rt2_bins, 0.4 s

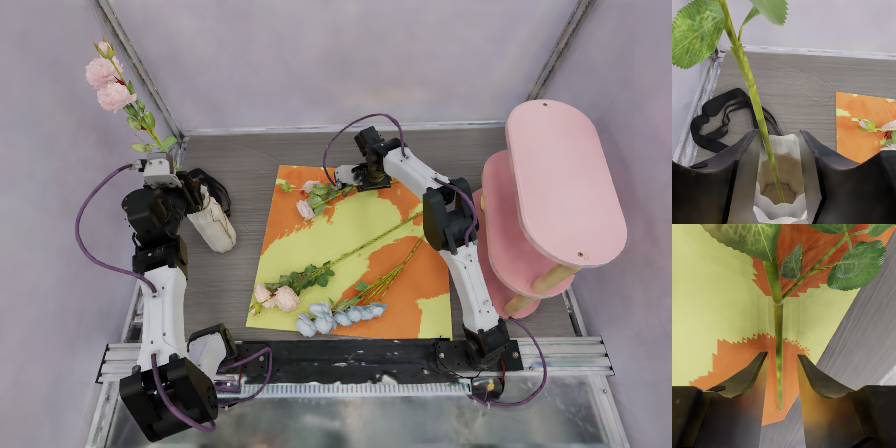R 511 -101 28, 32 11 -94, 93 16 34, 24. L 346 369 271, 99 3 -17, 3 -100 4, 30. Camera -156 13 955, 49 2 -87, -1 -100 -3

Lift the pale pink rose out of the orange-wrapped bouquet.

0 129 128 125 128 129 127 229 128 128 128 128 128 128 166
